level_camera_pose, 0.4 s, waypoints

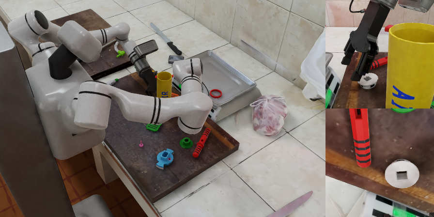R 146 902 989, 20 87 45, -91 -1 41, 58. L 1 904 1026, 52 50 -69, -80 0 -60, 61. Camera 1010, 0 68 73, 100 0 0
R536726497520587545409499541058 L500726506552550431420500440061

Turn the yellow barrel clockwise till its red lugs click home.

R505714486513594531408500540059 L493714516534576445414502449062
